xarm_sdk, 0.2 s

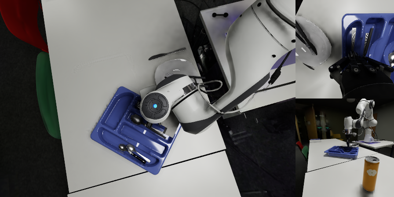R 561 182 61, -7 -6 -100, 66 74 -10, 7. Camera 626 272 817, -7 -21 -97, -96 26 1
arm.set_servo_cartesian([560.7, 182.3, 61.5, -174.5, -0.6, 138.1])
arm.set_gripper_position(67)

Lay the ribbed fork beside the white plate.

arm.set_servo_cartesian([481.0, 181.8, 120.4, -173.8, 0.1, 149.6])
arm.set_gripper_position(3)
